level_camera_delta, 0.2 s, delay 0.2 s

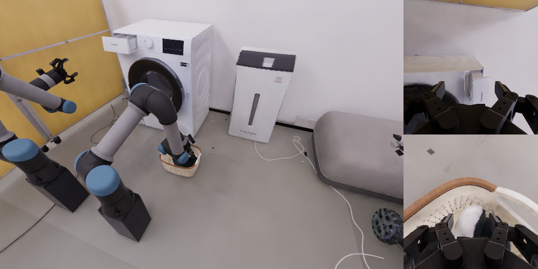R -62 1028 871, 47 88 0, 36 -19 -91, 62. L -824 432 1099, 41 -14 90, -6 -99 -13, 85. Camera 1142, 0 68 73, 100 0 0

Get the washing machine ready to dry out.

R502507499500500500501 L500500500
